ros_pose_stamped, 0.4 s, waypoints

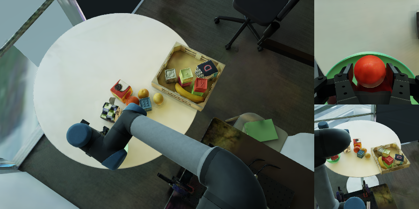R 599 113 87, 0 0 -100, 0 -100 0, 49. Camera 351 57 983, 14 -24 -96, -86 -51 1
pose: {position: {x: 0.5989, y: 0.1133, z: 0.0871}, orientation: {x: -1.000, y: -0.002, z: 0.001, w: 0.000}}
gripper: {position: 0.0486}

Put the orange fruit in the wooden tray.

pose: {position: {x: 0.5977, y: 0.1128, z: 0.1034}, orientation: {x: -1.000, y: -0.002, z: 0.002, w: 0.000}}
gripper: {position: 0.0588}
